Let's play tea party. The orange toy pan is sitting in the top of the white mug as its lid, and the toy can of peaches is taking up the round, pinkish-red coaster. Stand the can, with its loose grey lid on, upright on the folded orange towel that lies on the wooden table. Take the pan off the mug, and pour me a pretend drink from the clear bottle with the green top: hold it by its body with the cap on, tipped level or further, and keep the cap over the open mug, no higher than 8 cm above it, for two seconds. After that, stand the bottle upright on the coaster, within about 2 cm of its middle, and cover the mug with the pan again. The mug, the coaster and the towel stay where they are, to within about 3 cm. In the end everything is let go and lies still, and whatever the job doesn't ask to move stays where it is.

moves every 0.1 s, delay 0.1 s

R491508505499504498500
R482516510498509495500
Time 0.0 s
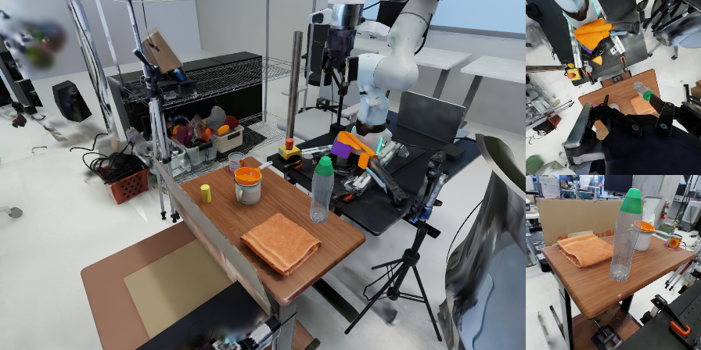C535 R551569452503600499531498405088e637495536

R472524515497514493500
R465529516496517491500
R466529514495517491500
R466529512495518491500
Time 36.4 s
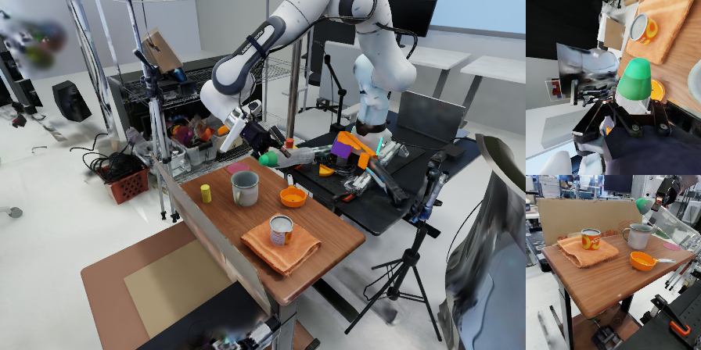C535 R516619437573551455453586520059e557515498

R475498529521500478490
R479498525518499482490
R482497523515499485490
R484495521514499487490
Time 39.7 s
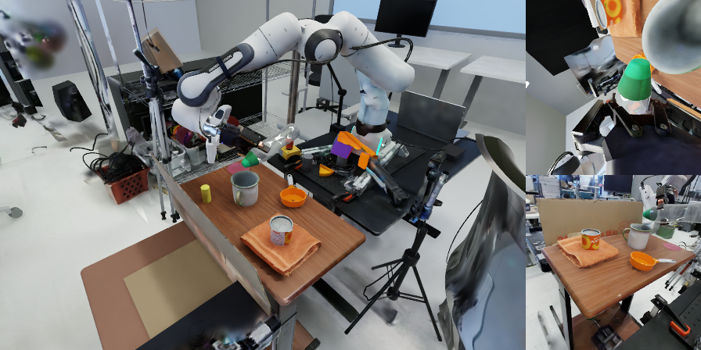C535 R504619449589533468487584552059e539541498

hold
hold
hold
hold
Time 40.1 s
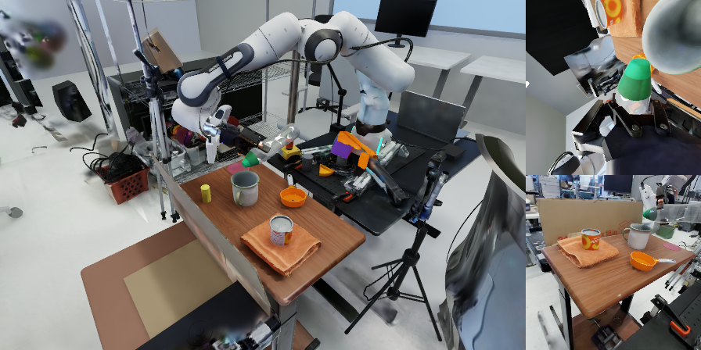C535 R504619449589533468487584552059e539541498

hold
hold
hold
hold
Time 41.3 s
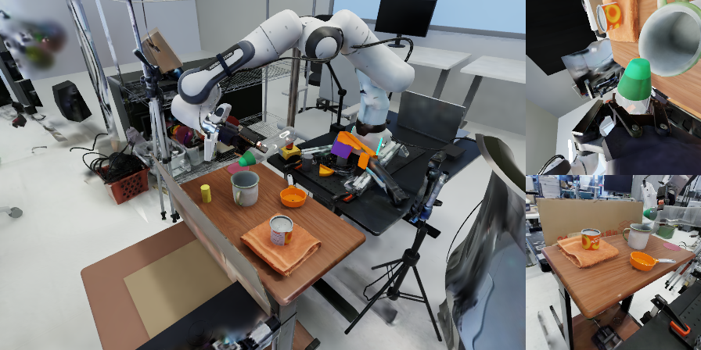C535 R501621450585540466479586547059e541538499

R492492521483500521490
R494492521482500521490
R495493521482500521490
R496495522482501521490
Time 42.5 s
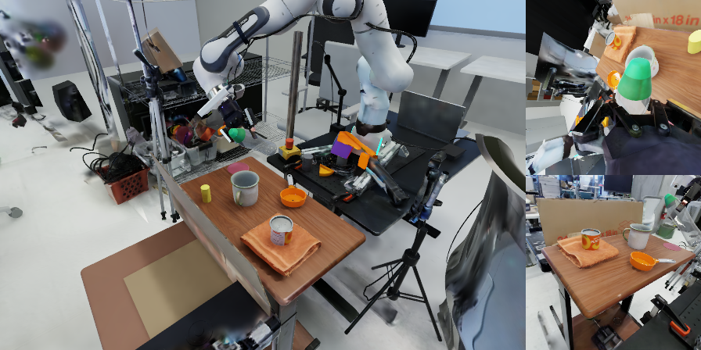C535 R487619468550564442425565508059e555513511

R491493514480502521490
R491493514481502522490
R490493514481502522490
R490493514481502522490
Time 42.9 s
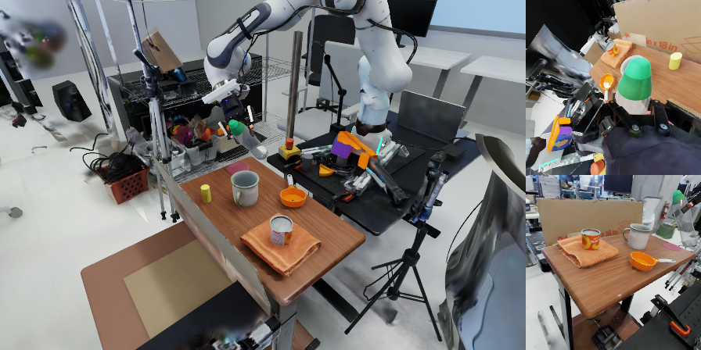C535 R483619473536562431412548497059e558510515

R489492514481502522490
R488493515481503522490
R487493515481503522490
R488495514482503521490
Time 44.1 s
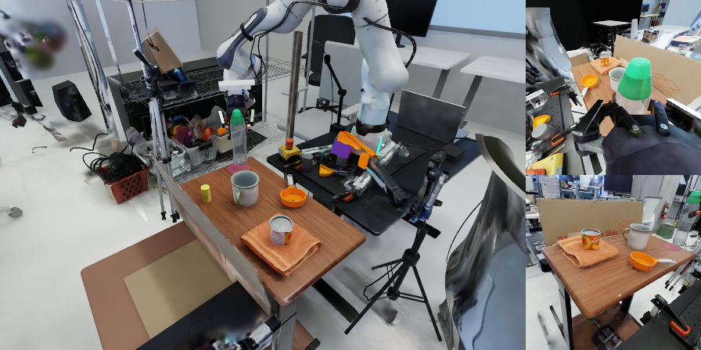C535 R476619483511546412401502489059e558509523

R494505499495502501490
R494503499496502500490
R494501498496502500490
R494500498496502500490
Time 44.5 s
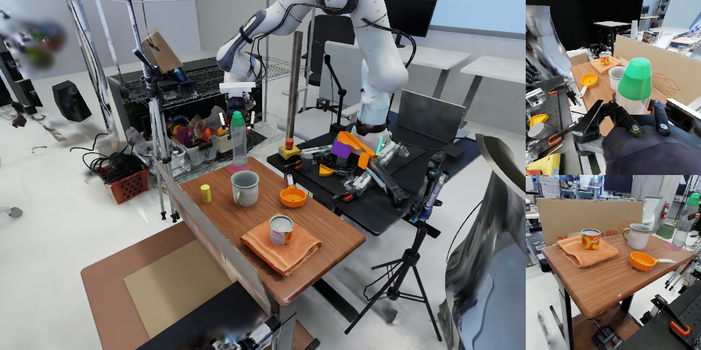C535 R476621483511546412401501488059e557510524

R494500498496502500490
R494500498496502500490
R495501499497502500490
R496501500
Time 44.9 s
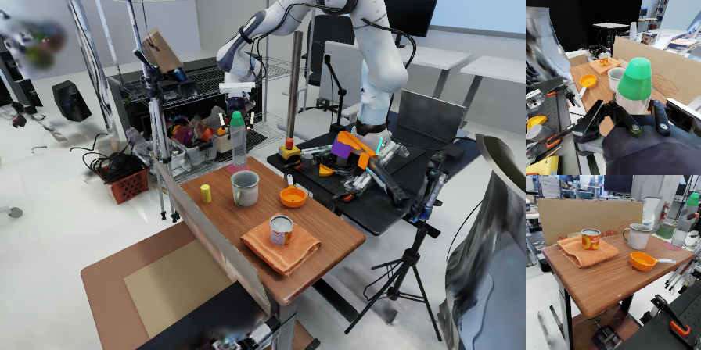C535 R475621483509544411401500490059e557511524

R497500500
R498499500
R499498499
R500498499
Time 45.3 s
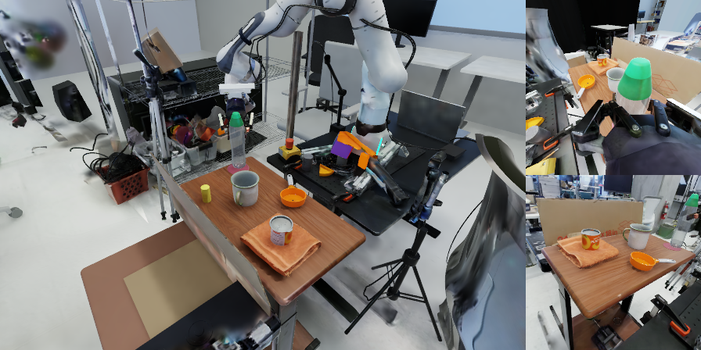C535 R474621483508543410400500491059e556511525

hold
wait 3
R501500496
R501501491
R501502491
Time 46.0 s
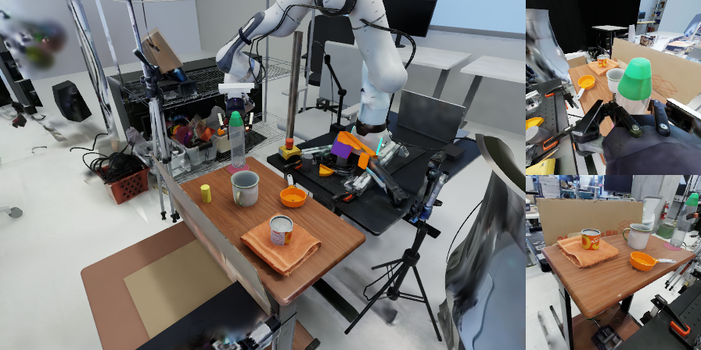C535 R474621482509543410400500490059e556511524

R501503493
R500506496
R500508498
R500509498
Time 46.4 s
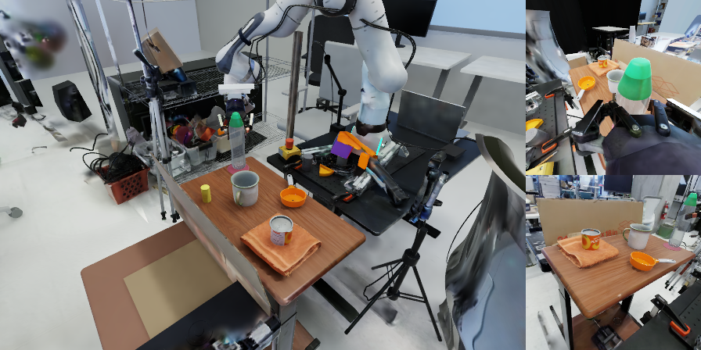C535 R475621481509542410401500490059e556512524

R499510498
R499508498501500500529
R498506498501500501529
R498504498501500501529
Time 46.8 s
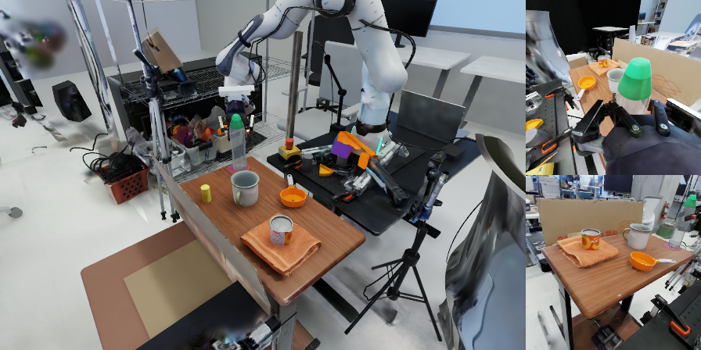C535 R475623481510542410401501490062e555512524

R498503499501500501522
R499504499501500501513
R499504499
R499504499
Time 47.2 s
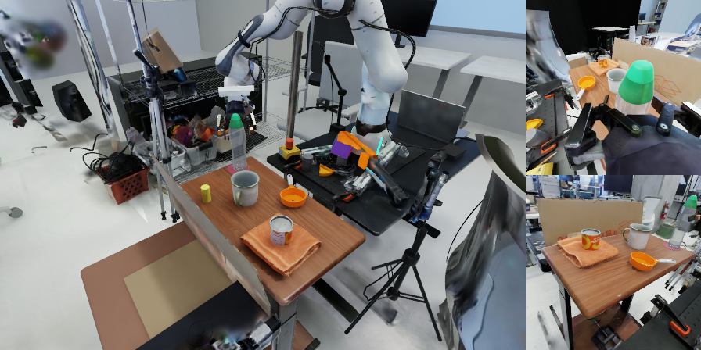C535 R475623481510542410401501490088e555513524

R499504499
R499503499
R499502500
hold
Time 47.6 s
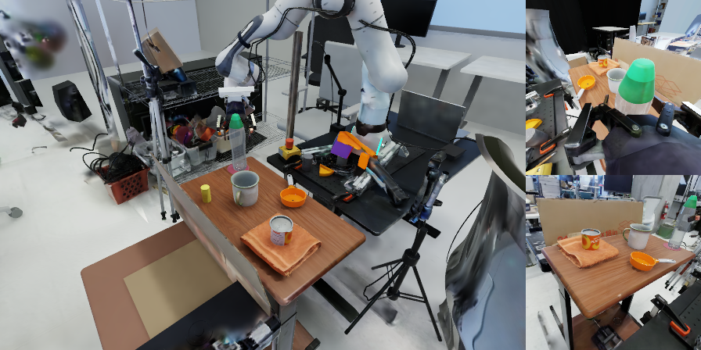C535 R475623480510542410401500490088e555513524

hold
hold
R499493514
R498487527
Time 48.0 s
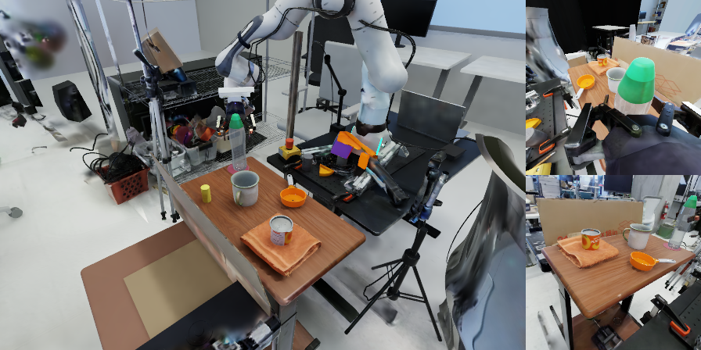C535 R474624480509542410401500490088e555513524

R502482539502500500500
R509478546503499500500
R516476548505498499500
R530484539510498499500
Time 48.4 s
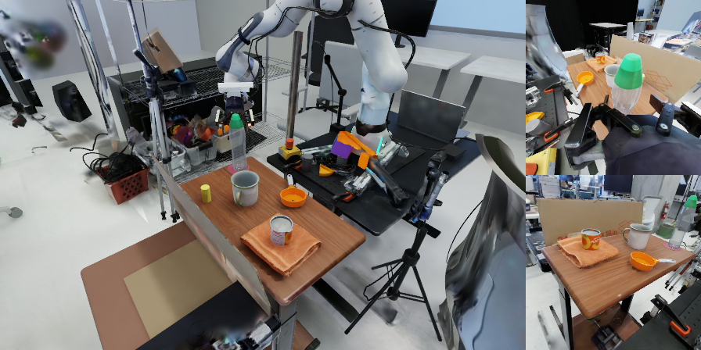C535 R472622490507545411400499492088e556512526

R542492530516499499500
R544497517515499498500
R551502508518500499500
R556505504520501499500
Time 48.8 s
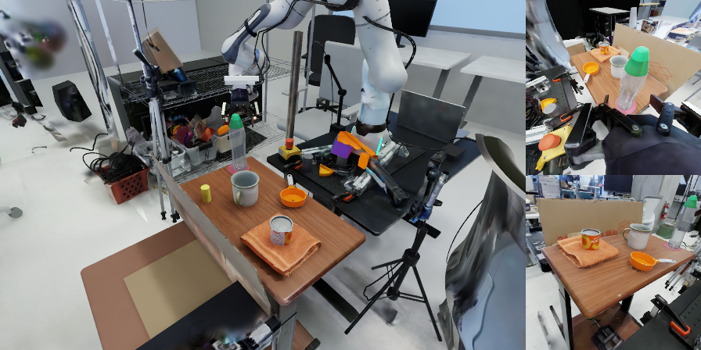C535 R478621500506556417400498491088e562507526

R551505503518501499500
R554505497518501499500
R556506493518501499500
R555507490518501499500
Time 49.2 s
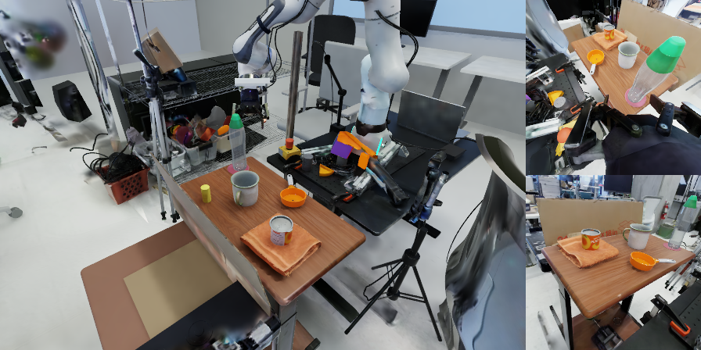C535 R488625500505569428400498491088e573500524

R554507481516501499500
R552507474515501499500
R550508470514501499500
R540505479511501499500
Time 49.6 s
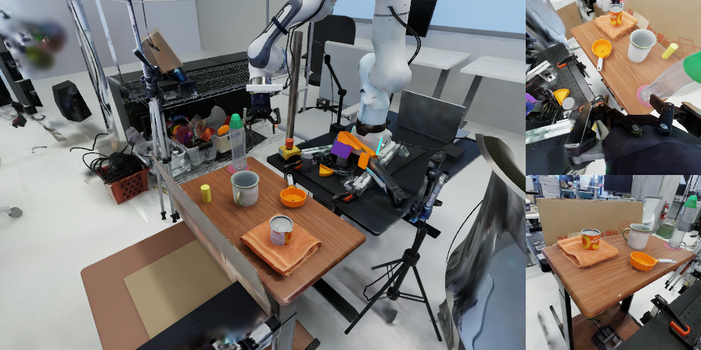C535 R499629494504579439400499492088e583495521

R536505477511501500500
R534507476512501500500
R535509470513501500500
R530506477510500499500
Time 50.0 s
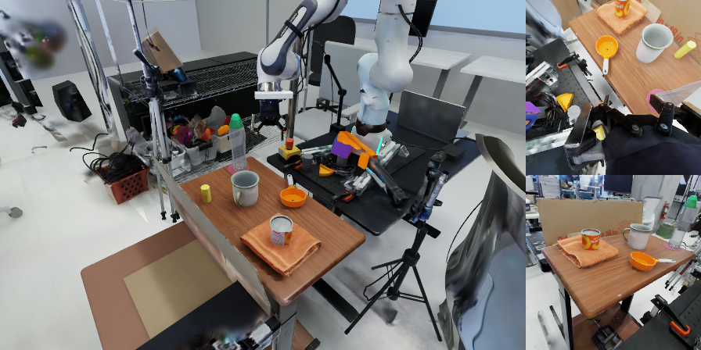C535 R507632486503585448400500493088e589493519

R529507475510500500500
R528508475511501500500
R529510471513501500500
R525507477511500500500
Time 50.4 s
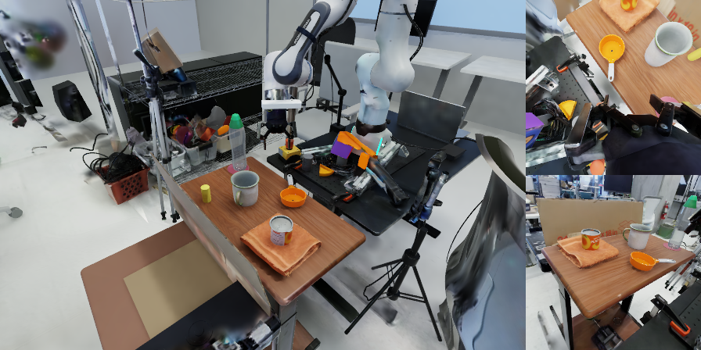C535 R513635476503590456400500493088e592492516

R523506479510500500500
R520505484509501500500
R518506486508501500500
R517506487508501500500
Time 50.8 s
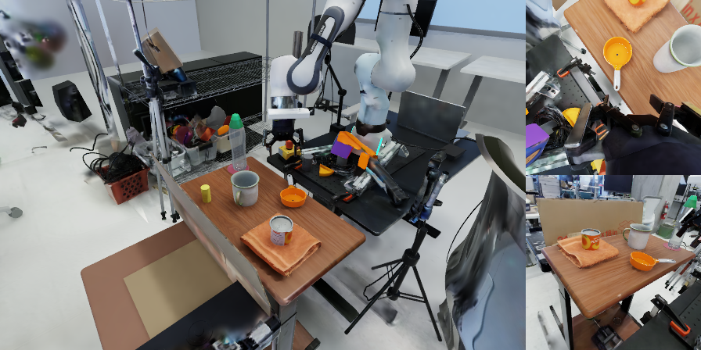C535 R518637468503593464400500493088e593492513

R515506489507500500500
R513506492506500500500
R510506497505500500500
R509506499505501500500
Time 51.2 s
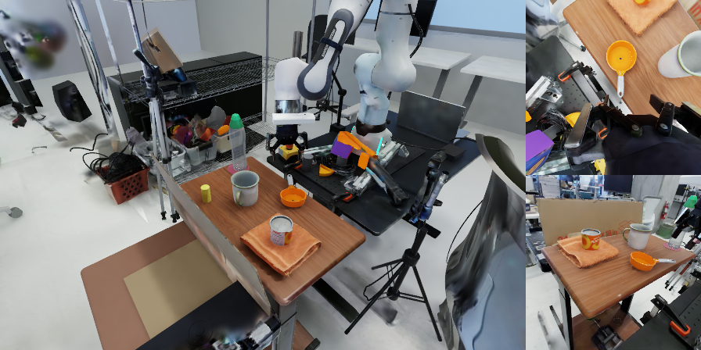C535 R521638463502595468400500493088e593492512

R508507499505501500500
R509507497505500500500
R510507496505500500500
R509506497504500500500
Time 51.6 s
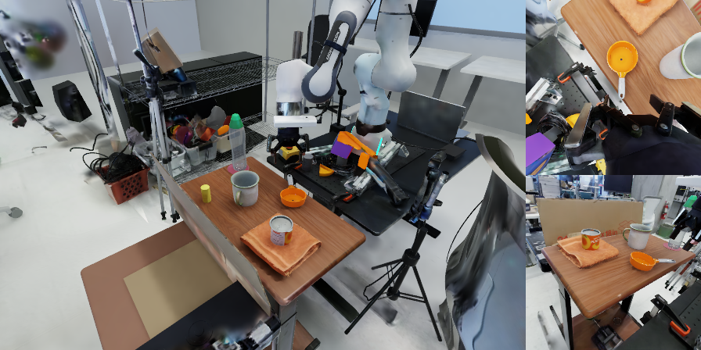C535 R522639461502596471400500494088e593492511

R508505500504500500500
R506504502
R506503504
R505503504
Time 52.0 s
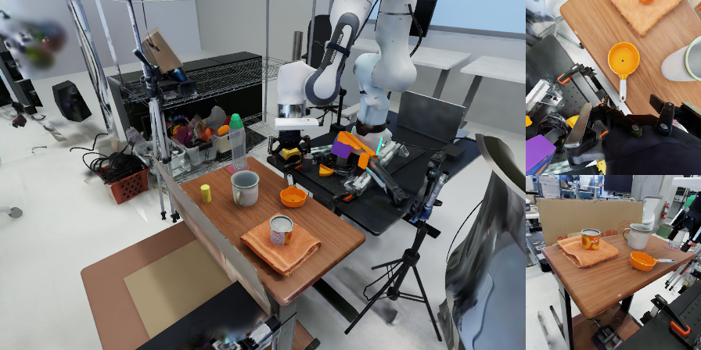C535 R522640460501596472400500494088e593493510

R505503504
R505502504
R504501503
R502500502
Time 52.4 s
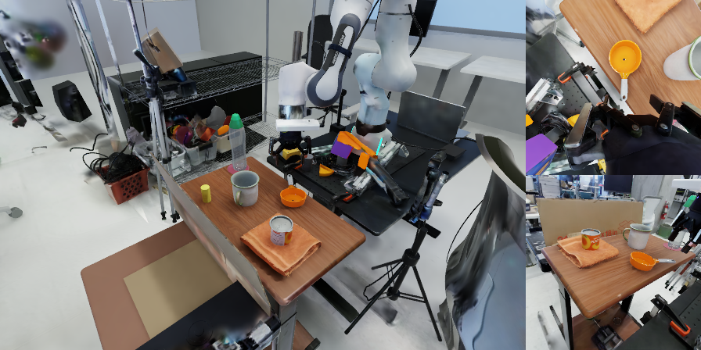C535 R523640460502597474400500494088e593493510

hold
hold
R499498501
R499498501
R499498501
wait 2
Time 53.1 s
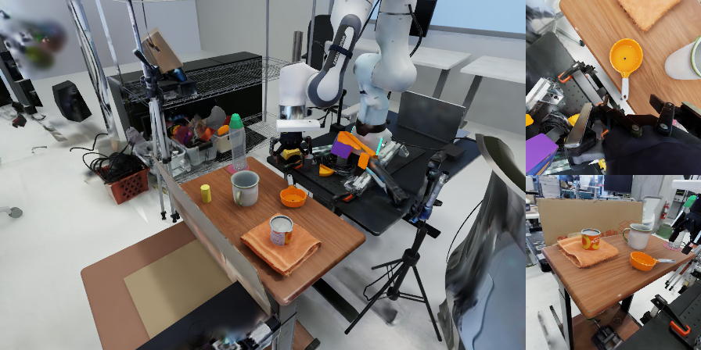C535 R524641461502597475400500494088e593493510

hold
hold
hold
hold
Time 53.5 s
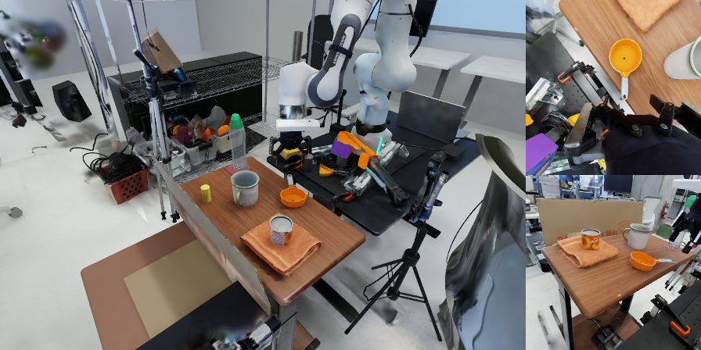C535 R523640461501597474400500494088e593493510

hold
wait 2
R503513492499502499460
R505525484499505499460
R504525484499505499462
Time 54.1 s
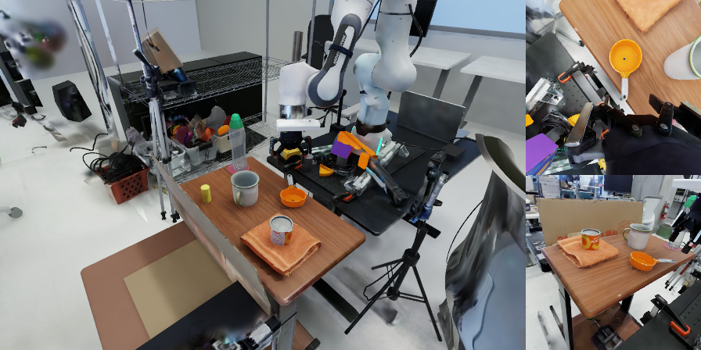C535 R524641460501597474400500495081e592493510

R501532485500503500472
R498536487500501500482
R495534487500501500492
R493532487
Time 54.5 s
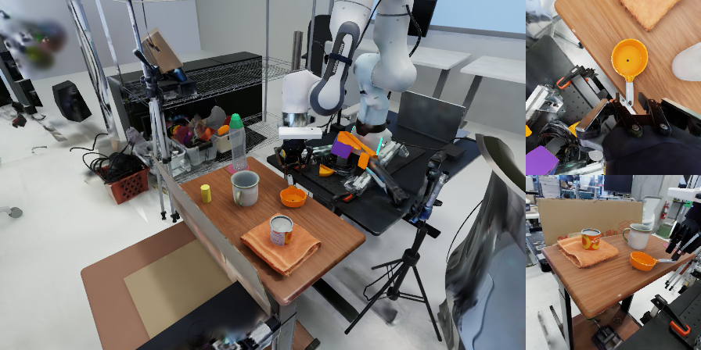C535 R526647458501597474400501498047e588495506

R492526489
R493521490
R493515492499500501486
R494511493499500501486
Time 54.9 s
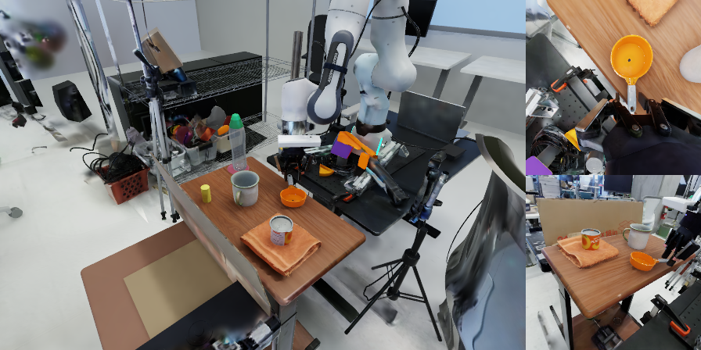C535 R526652456502597475400502498046e583497503

R494509494499500501488
R494508495
R494508496
R494508496
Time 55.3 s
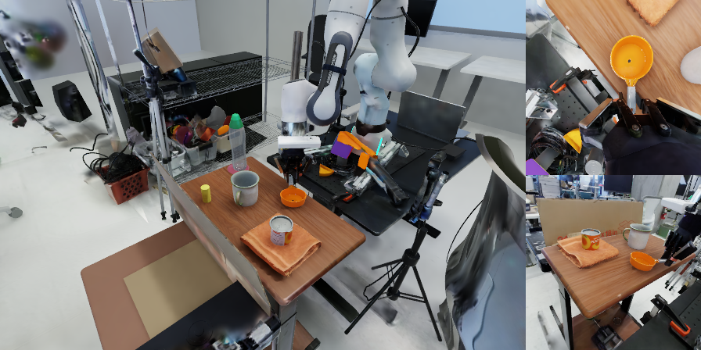C535 R526653455502597474400501498033e581498502

R495508496
R497506497
R498504497
R500501498
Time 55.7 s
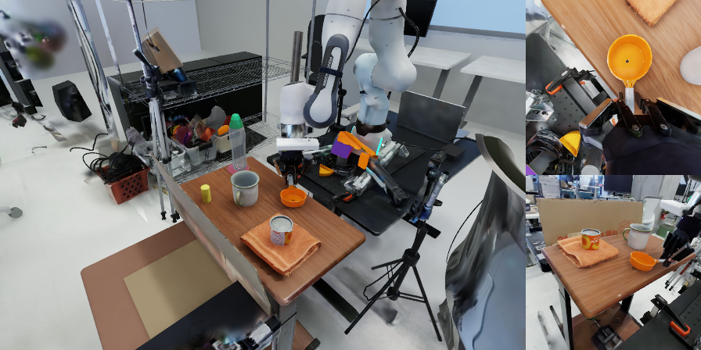C535 R524655455501596474400501499033e579499501

hold
R501497500500500501466
R501497501500500500466
R501497502500500500469
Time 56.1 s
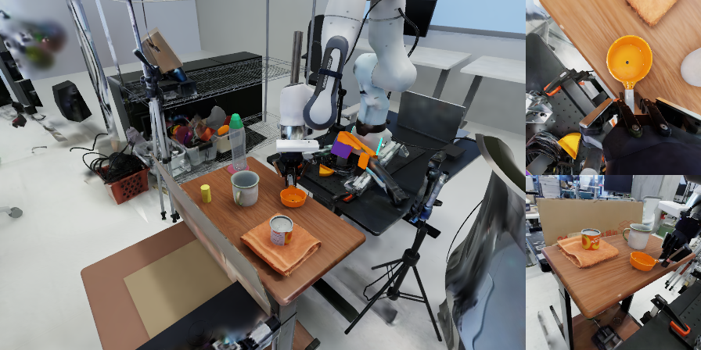C535 R524655454501596474400501498026e579499500

R501498502500500500479
R501498502500500500480
R501498502500500500480
R501498502500500500480
R501498502
R501498502
R501498501
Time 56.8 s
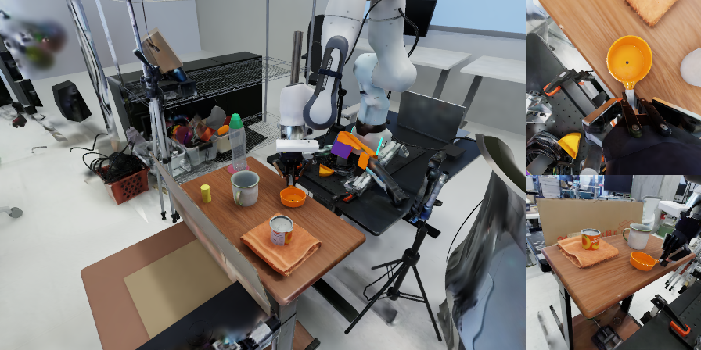C535 R524655454501596474400501499019e579499500

R502498501
R501483501
R499468501
R490448501500503499490
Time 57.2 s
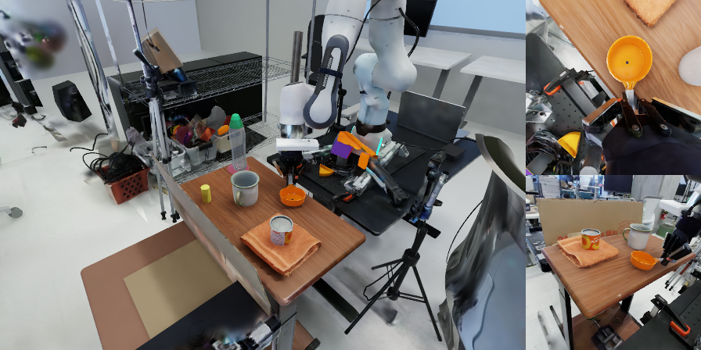C535 R524654454500596474400500498019e581498502

R483433502500507499490
R473427504500510499490
R467428505500512499490
R462443505501512499490
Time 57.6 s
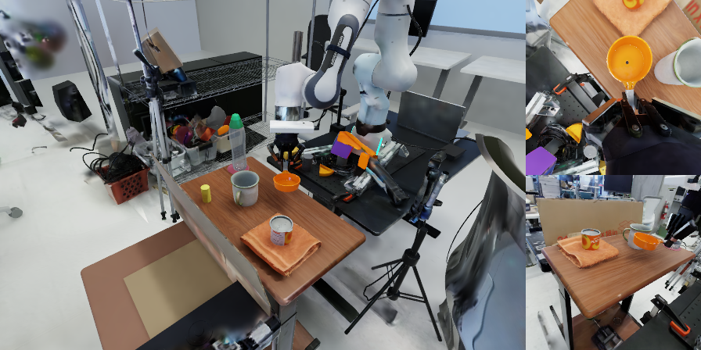C535 R517636454499596473400500503019e591493509

R458459505501511499490
R455472506502511498490
R464487506502508497490
R464499505503507497490
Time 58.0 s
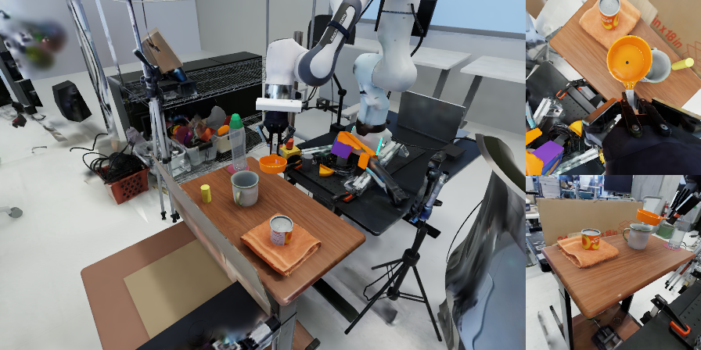C535 R507621455495596471401499512019e597491514

R464510504503507497490
R464516503503507497490
R465518503503506497490
R468518503503505498490
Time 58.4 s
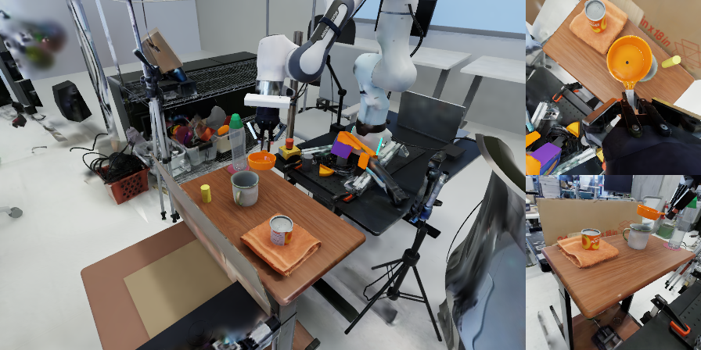C535 R500620456494596471402499517019e593492513

R472515502503505498490
R476514501503505498490
R478513501503504499490
R479513502503504499490
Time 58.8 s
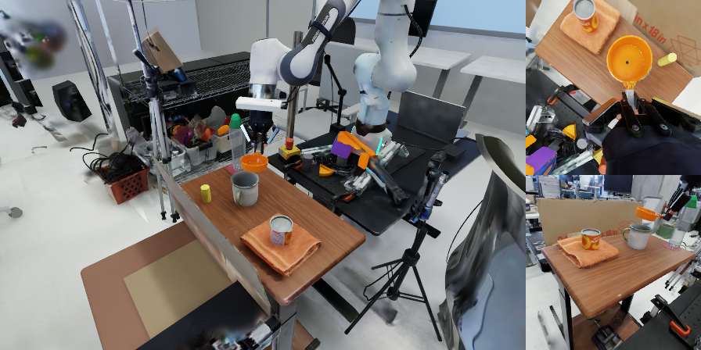C535 R495623457494596472402500520019e588494511

R479514502502504499490
R479514503502504499490
R481513502502503499490
R484512501502503499490
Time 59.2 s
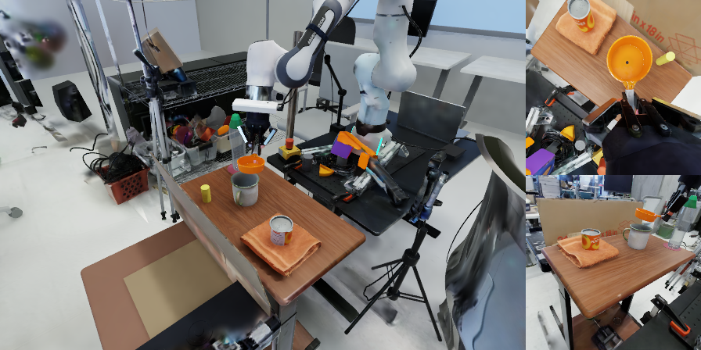C535 R492624457494596472402501522019e586494510

R486510501502502500490
R488509501502502500490
R488508501502502500490
R488508501502502500490
